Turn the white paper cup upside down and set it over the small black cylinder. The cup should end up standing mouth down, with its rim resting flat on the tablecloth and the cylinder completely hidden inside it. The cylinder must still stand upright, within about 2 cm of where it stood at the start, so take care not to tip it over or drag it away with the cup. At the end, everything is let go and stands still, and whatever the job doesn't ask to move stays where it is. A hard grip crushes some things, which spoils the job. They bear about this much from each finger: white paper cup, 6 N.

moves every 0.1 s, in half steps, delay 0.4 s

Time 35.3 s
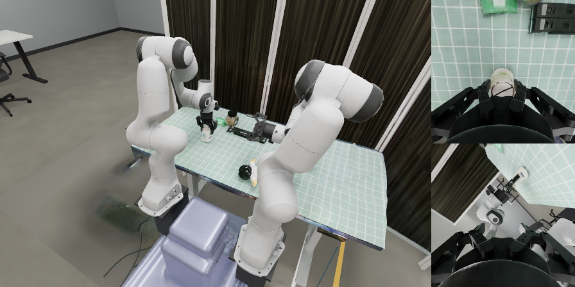C538 R533666495412500547467570437085e580571393 L484715542501600499589499455056e451570469

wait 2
L499500498500498500518
L499500498500498500518
L499500498500500500515
L499500498500500500506
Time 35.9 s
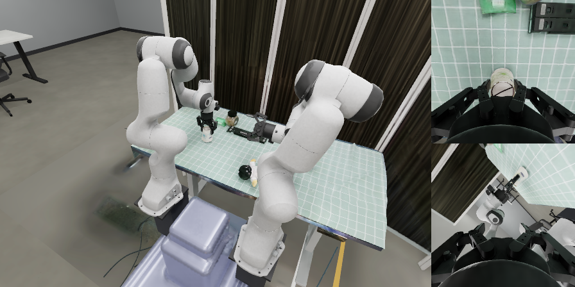C538 R533666495412500547467570437085e580571393 L485716542501600499589499454056e451570469

hold
hold
hold
hold
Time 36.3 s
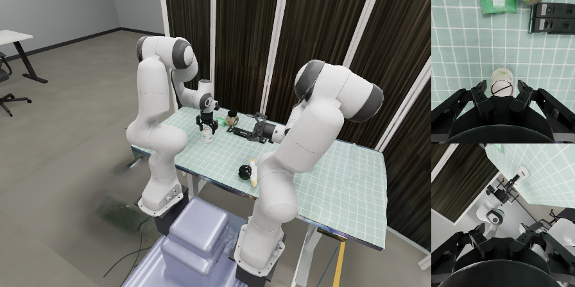C538 R533666495412500547467570437085e580571393 L485716542500600499589499455075e451570469

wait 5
L500482497
L500464497
L500424497
L499386496
L500360493
L501348492
L503386488
L504430485
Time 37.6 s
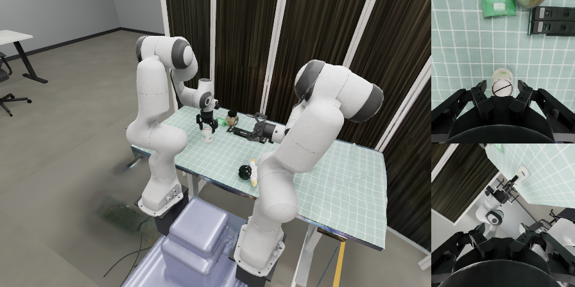C538 R533666495412500547467570437085e580571393 L484712543500600499589499455075e451569466

L504468482495502496500
L504490482492502496500
L504496485492502496500
L504496485493502498500
